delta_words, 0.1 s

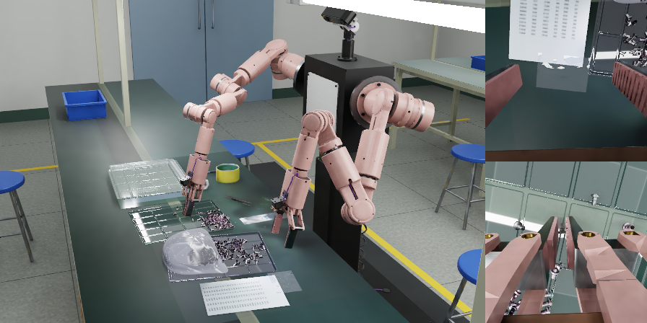R -187 817 1749, -24 96 -16, -57 0 82, 7. L 102 716 1346, -23 97 -10, -34 2 94, 81. Camera 837, 0 34 94, 100 0 0

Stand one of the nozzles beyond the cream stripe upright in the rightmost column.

R up 9 close 7
